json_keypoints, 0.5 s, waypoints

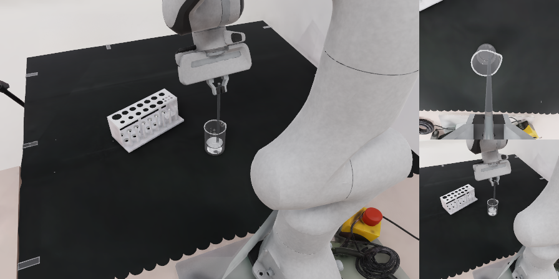R 415 17 236, -45 -4 -89, 6 -100 1, 7. Camera -231 298 742, 66 -26 -71, -35 -94 2
{"arm": {"points": [469.0, 21.8, 342.6, 413.8, 30.5, 235.5, 415.5, 3.3, 235.9]}}

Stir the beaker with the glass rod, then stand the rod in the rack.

{"arm": {"points": [473.1, 18.4, 343.6, 418.9, 20.2, 236.1, 420.5, 0.3, 236.8]}}
